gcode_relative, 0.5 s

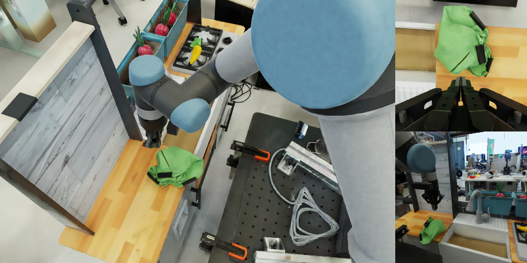R 589 -60 502, 3 4 -100, -12 99 3, 1. Camera 314 304 1227, 20 -51 -83, -93 -37 0

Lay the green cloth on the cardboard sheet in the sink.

G91 G1 X2.5 Y19.9 Z-14.1 A-5.0 B1.2 C-13.6 S52.2
